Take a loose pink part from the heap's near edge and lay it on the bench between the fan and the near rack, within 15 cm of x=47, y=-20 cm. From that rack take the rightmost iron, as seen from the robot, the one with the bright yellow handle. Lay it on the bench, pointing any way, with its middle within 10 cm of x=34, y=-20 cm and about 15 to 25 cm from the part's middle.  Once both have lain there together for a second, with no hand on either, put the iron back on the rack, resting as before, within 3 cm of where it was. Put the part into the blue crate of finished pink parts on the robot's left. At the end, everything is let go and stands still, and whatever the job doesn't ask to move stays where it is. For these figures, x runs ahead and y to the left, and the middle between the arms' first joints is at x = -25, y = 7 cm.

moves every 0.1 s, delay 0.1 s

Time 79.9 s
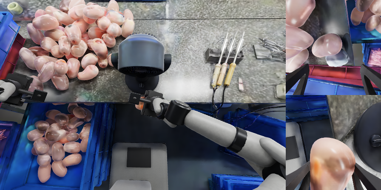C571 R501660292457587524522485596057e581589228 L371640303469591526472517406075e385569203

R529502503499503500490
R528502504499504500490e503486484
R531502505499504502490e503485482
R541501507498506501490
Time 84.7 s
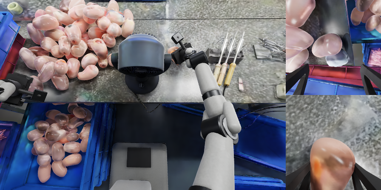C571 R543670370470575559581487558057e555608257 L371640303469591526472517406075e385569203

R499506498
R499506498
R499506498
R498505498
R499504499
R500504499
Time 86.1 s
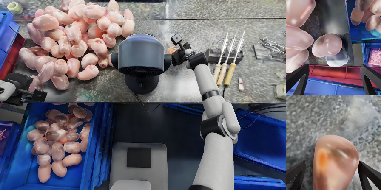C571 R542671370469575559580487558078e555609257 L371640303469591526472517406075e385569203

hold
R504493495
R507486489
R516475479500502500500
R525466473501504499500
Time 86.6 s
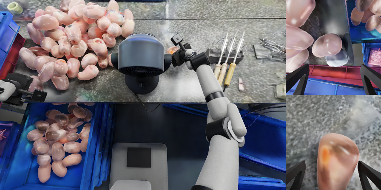C571 R542668366468575558580488559078e560607254 L371640303469591526472517406075e385569203

R534471475501508499500
R539482478501512500500
R534491478500512501500
R533500477500513501500
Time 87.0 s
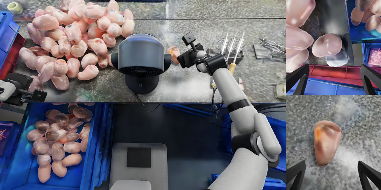C571 R552657357474573563586487550078e573602244 L371640303469591526472517406075e385569203

R536504479500516501500
R529505483500513502500
R528504483500512502500
R532500483501515502500
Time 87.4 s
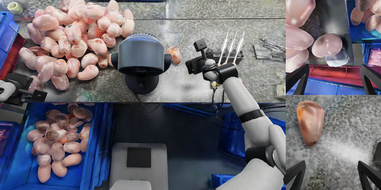C571 R564658349484573567594490533078e580600236 L371640303469591526472517406075e385569203

R529498487502513501500
R529499486502512501495
R530499484502514503495
R528500486501513502500
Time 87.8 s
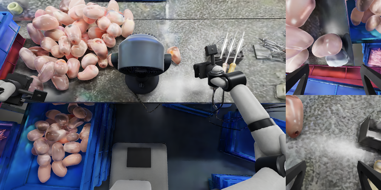C571 R574658343495571570598492516075e584599230 L371640303469591526472517406075e385569203

R529501485501513501500
R529500483502514502500
R526500485501512502500
R529502483500513501500
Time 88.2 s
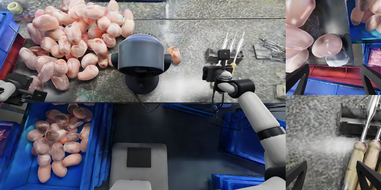C571 R586658337506569572600495497074e587596224 L371640303469591526472517406075e385569203

R527502483501514502500
R525504484500512502500
R523503486500510501500
R520497491501509501500
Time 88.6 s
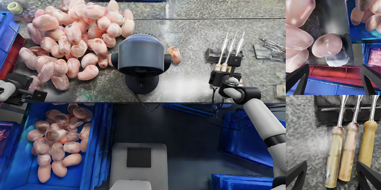C571 R595661329516571569598497480074e587593221 L371640303469591526472517406075e385569203

R516485499504508500500
R512485502504506500500
R508491500502504500500
R506496500501504500500
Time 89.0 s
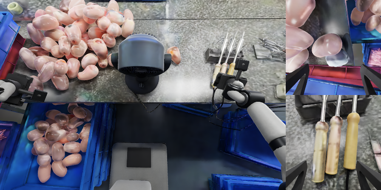C571 R601660326522570568596498471074e585587220 L371640303469591526472517406075e385569203

R506497499501503500495
R504494501502503501495
R506494500502503501500
R507495499501503500500
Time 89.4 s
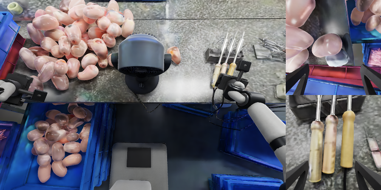C571 R602661325523570568595499468069e584585221 L371640303469591526472517406075e385569203

R509497497501504500500
R507497499501503500500
R501496502
R500496502
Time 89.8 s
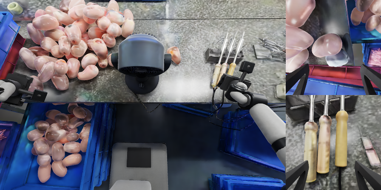C571 R605660324526569567594500465069e584584220 L371640303469591526472517406075e385569203

R500497502
R500498501
R501498501
R501498501
R501498501
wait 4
R505503505500501500490
R510506510500501500490
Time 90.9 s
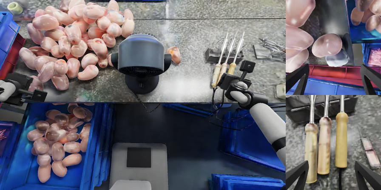C571 R605659325526569567593500464067e584584221 L371640303469591526472517406075e385569203

R512507514500501500481
R511512514500500500487
R511516514499500500480
R511516514498500501487e489510521
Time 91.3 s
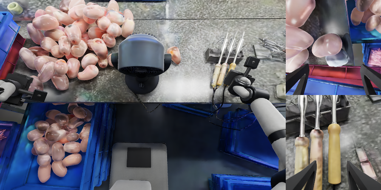C571 R612660331530567568592500460042e582588226 L371640303469591526472517406075e385569203

R508517514499499501492e487509521
R503515515
R500514517
R501516517
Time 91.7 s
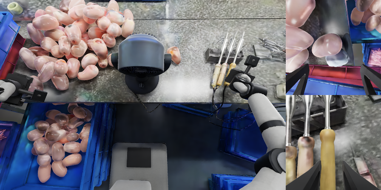C571 R617666335530568567591500459031e579592233 L371640303469591526472517406075e385569203

R500521510
R498519507
R498512504
R499509501
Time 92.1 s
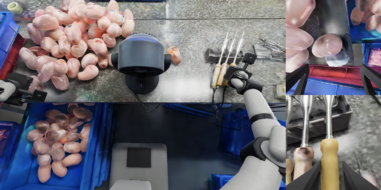C571 R618670341530567568592500460031e574597240 L371640303469591526472517406075e385569203

R498506500498499500478e495501505
R498505499498499500478e496499504
R498504498499499501485
R499503499499499501485
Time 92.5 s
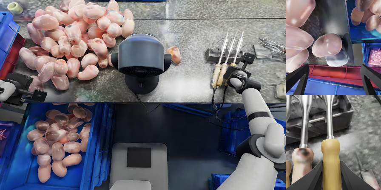C571 R619671342530567567592500460025e573598242 L371640303469591526472517406075e385569203

R498504498499499501485
R499496499
R500489499
R499481498
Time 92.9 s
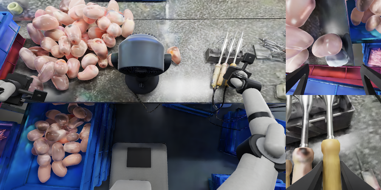C571 R618671342529568567592500460025e573597241 L371640303469591526472517406075e385569203

R500471501
R503469503
R503473504
R502485502
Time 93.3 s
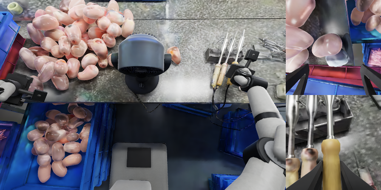C571 R618664341528569567592500461025e574593239 L371640303469591526472517406075e385569203

R502492501
R502494501
R502494501
R501494501
R501494501
R501495501
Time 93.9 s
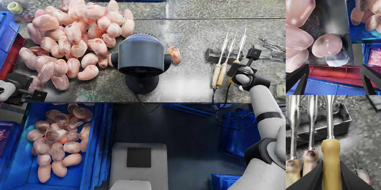C571 R618662341528569567592500461025e574592239 L371640303469591526472517406075e385569203

R501497501
hold
hold
hold
R493494496499497499490
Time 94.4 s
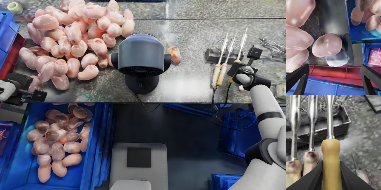C571 R618661341528569567592500461025e575591238 L371640303469591526472517406075e385569203

R486489492498495498490
R478486488497492498490
R475489484496490498490
R477491486497490498490
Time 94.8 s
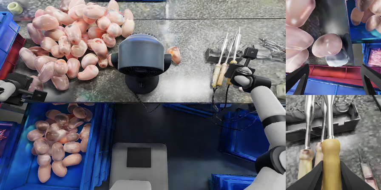C571 R612659339525570567595497468025e576587235 L371640303469591526472517406075e385569203

R477497485497491498490
R474502482496490497490
R470504482495489496490
R483501489497493497490
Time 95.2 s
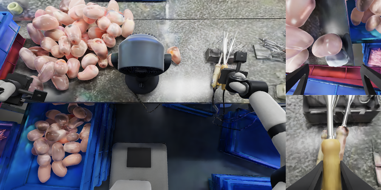C571 R598659331516574565598493484025e579581227 L371640303469591526472517406075e385569203

R483500489498493498490
R477501486497491497490e497487492
R469504482496489497490e496487492
R477499493499492499490
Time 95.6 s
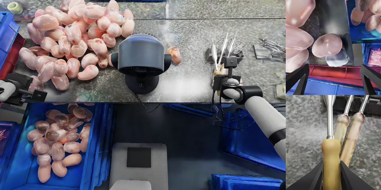C571 R592660325513577562599489494025e579578224 L371640303469591526472517406075e385569203

R475499497500492500490
R476507492499491498490
R472514487497490498490
R481511491498494499490
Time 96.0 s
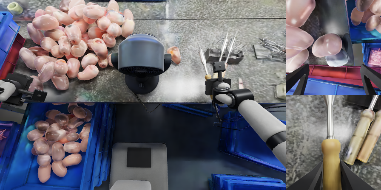C571 R580663320506580560599487507025e578576222 L371640303469591526472517406075e385569203

R491510498
R494512503
R495518501500498499490
R494519499
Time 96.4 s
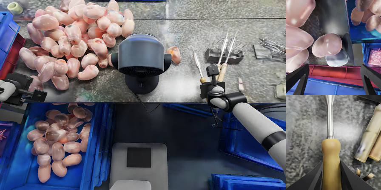C571 R576667319504580560599487511025e578576223 L371640303469591526472517406075e385569203

R498515500
R500509501e495500506
R500507501e494499506
R497505502
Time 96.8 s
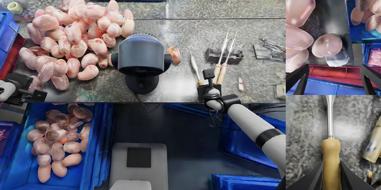C571 R576673317505581559598486512025e577578225 L371640303469591526472517406075e385569203

R496503505
R497505504
R499508502
R498507501
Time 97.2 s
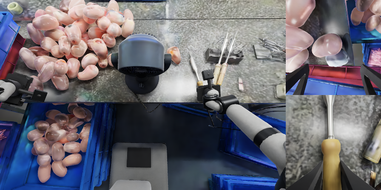C571 R575674318505580559598485512025e577578226 L371640303469591526472517406075e385569203

R498504501
R497503501
R498503501
R497503501
R498503501
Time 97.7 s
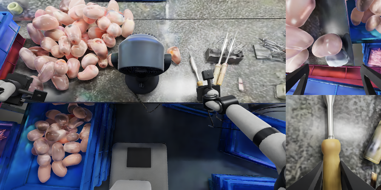C571 R575674318505580560598485511025e577579227 L371640303469591526472517406075e385569203

R498503501
R498503500
R499503499
R499503498
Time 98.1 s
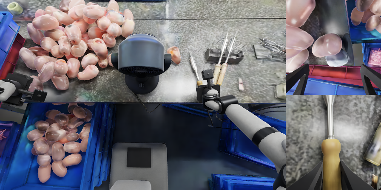C571 R575674319505580560598485511025e577579227 L371640303469591526472517406075e385569203

R499502498
R499502499
R499502498
R499502498
hold
R500501500499500500517
R500501500499500500517
R500500500500500500514
R503497501
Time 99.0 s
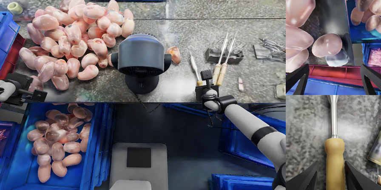C571 R574676318504580559598486512039e577580227 L371640303469591526472517406075e385569203

R502496501
R502497501
R502498501
R501493496
R501488492
R501480487
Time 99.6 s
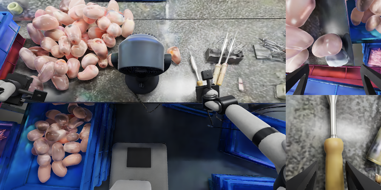C571 R574674318504580560598486512041e577578226 L371640303469591526472517406075e385569203

R502476482499501501500
R505473481499501503508
R506472483500501504508
R505480485500501503507
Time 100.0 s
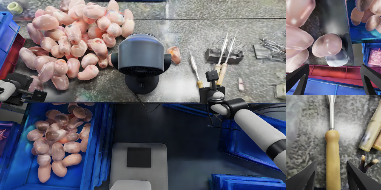C571 R575664312502580560599488512046e578573218 L371640303469591526472517406075e385569203

R503487489
R500495494
R498499497
R497501498
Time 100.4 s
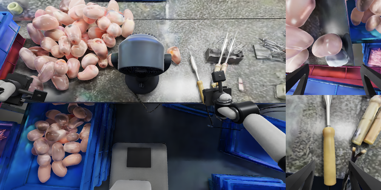C571 R577659309502580560599490511050e579570212 L371640303469591526472517406075e385569203

R498501498
R498501498
R498501498
R498501498
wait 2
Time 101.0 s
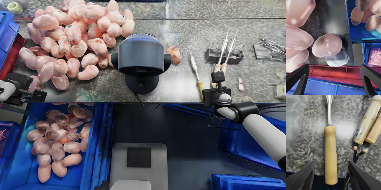C571 R576660308501580559599490511050e579570212 L371640303469591526472517406075e385569203

hold
hold
hold
hold
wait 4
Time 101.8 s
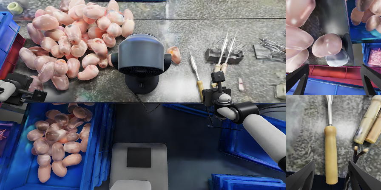C571 R576660308501580559599490511050e579570212 L371640303469591526472517406075e385569203

hold
R500507505500499500500
R499514510500498499500
R499523516500498498491
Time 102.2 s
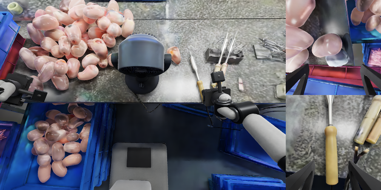C571 R576661308501581559599491512050e579570213 L371640303469591526472517406075e385569203

R497527519501497498491
R497523519501497499495
R498520517
R499515515
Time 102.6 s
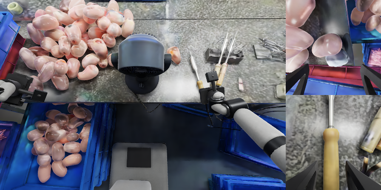C571 R576671314500581558598490514041e578575221 L371640303469591526472517406075e385569203

R498512513
R498507509
R499503507
R499500506502500499468
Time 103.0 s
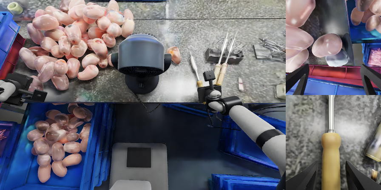C571 R576675317500582558598490515041e577578226 L371640303469591526472517406075e385569203

R499499505502500499468
R499499504501500499482
R500499504501500499485
R500499504501500499485
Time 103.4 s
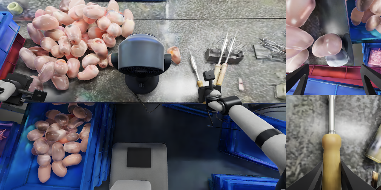C571 R576675317500581558598490515025e577579226 L371640303469591526472517406075e385569203

R500500503501499500485
R501493502
R501487502
R500478501
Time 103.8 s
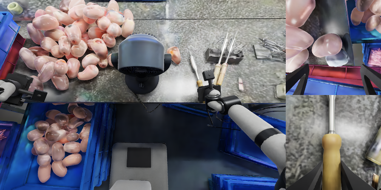C571 R576675318500581558598489515025e577578226 L371640303469591526472517406075e385569203

R500468502
R500470504
R500477503e496487494
R499487501e496491497
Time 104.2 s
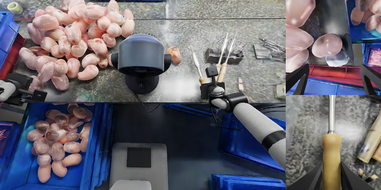C571 R576667318501581559598488515025e577575223 L371640303469591526472517406075e385569203

R499493501
R500496502
R499496502
R500496501
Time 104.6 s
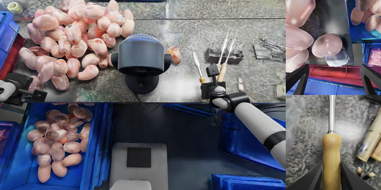C571 R576665317500581558598489515025e576573223 L371640303469591526472517406075e385569203

R500497501
hold
hold
hold
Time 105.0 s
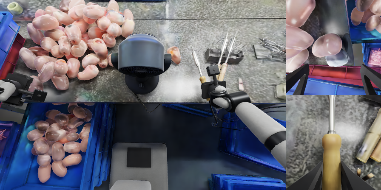C571 R576664318500581559598489515025e576573222 L371640303469591526472517406075e385569203

R505493503501503501490
R510487505502506502490
R520479512505509503490
R529475517506512504490
R535484518506513504490
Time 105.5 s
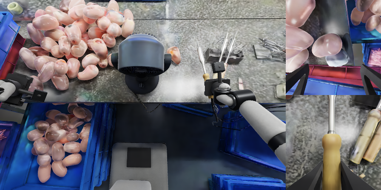C571 R580659321502579562600493506025e576573222 L371640303469591526472517406075e385569203

R534497516505512504490
R530507513503511504490
R528507514503510504490
R526503518505510504490
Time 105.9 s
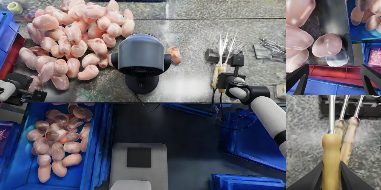C571 R595657327510575565599498488025e577575225 L371640303469591526472517406075e385569203

R527501519506510504490
R528505517505510504490
R529507517504510505490
R527506517504510505490
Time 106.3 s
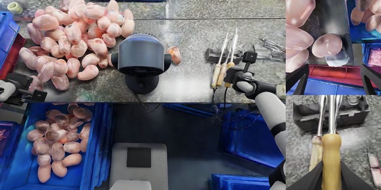C571 R606657333515571568597503475025e576580229 L371640303469591526472517406075e385569203

R520515513503507504490
R512525508501505503490
R507528505500503502490
R504520504
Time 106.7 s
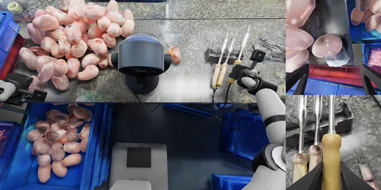C571 R616660338520568570593510464025e574586236 L371640303469591526472517406075e385569203

R502513503
R501510503
R501512502
R499512501
